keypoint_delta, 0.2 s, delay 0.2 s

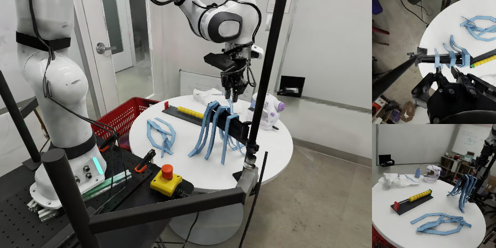R 178 369 764, 0 100 0, -48 0 87, 37. Camera 687, 0 54 84, 100 0 0

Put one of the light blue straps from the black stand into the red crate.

R509516492499500504503500496
